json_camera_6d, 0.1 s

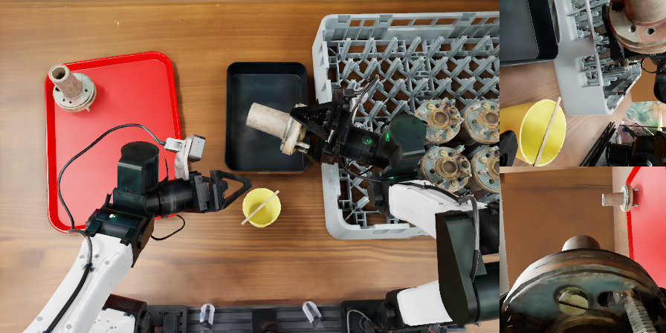R 81 -73 755, -95 -30 11, 0 33 94, 93. L -32 34 761, 86 -15 48, 47 -8 -88, 92. Camera 909, 0 -30 -95
{"right": {"position": [0.081, -0.073, 0.755], "rotation": [0.323, -0.892, 0.316, 0.003, 0.334, 0.942], "gripper": 0.093}, "left": {"position": [-0.032, 0.034, 0.761], "rotation": [-0.169, -0.986, -0.005, 0.473, -0.076, -0.878], "gripper": 0.092}}

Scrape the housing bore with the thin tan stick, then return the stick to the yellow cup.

{"right": {"position": [0.081, -0.073, 0.755], "rotation": [0.323, -0.892, 0.316, 0.003, 0.334, 0.942], "gripper": 0.052}, "left": {"position": [-0.031, 0.039, 0.760], "rotation": [-0.012, -0.979, -0.205, 0.599, 0.157, -0.785], "gripper": 0.092}}
